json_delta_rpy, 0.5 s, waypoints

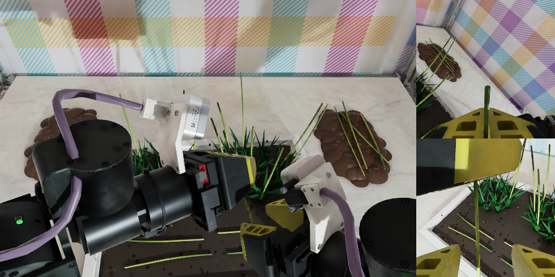R 168 -67 223, 66 62 -41, 63 -76 -13, 38. L 215 -49 275, 49 -86 -15, -66 -48 58, 2. Camera -30 -1 585, 68 -1 -73, -1 -100 0

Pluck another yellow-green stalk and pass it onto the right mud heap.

{"right": {"position": {"x": 12.2, "y": 21.9, "z": -14.0}, "rotation": {"roll": 1.1, "pitch": 0.0, "yaw": 2.1}, "grip": 0.43}, "left": {"position": {"x": -0.2, "y": 0.8, "z": 0.5}, "rotation": {"roll": 0.1, "pitch": -0.2, "yaw": -0.1}, "grip": 0.00}}
